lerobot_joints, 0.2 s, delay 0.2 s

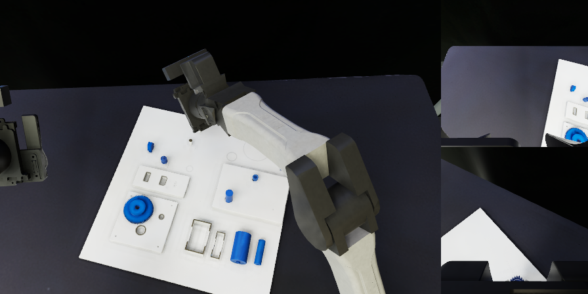R joints 27 132 106 -23 0 0, 505 14 54, 58 30 -76, 46 -89 0, 18. L joints 14 75 71 -41 9 11, 337 312 219, 71 1 -70, -1 -100 -2, 73. Camera 2 10 820, 49 -5 -87, -9 -100 0
{"right_j1.pos": 27.5, "right_j2.pos": 131.7, "right_j3.pos": 106.0, "right_j4.pos": -23.1, "right_j5.pos": 0.3, "right_j6.pos": 0.2, "right_grip.pos": 24, "left_j1.pos": 13.6, "left_j2.pos": 75.5, "left_j3.pos": 71.5, "left_j4.pos": -41.3, "left_j5.pos": 9.0, "left_j6.pos": 10.5, "left_grip.pos": 99}

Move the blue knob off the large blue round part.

{"right_j1.pos": 27.4, "right_j2.pos": 131.7, "right_j3.pos": 105.3, "right_j4.pos": -23.1, "right_j5.pos": 0.6, "right_j6.pos": 0.2, "right_grip.pos": 0, "left_j1.pos": 13.6, "left_j2.pos": 75.5, "left_j3.pos": 71.5, "left_j4.pos": -41.3, "left_j5.pos": 9.0, "left_j6.pos": 10.5, "left_grip.pos": 99}
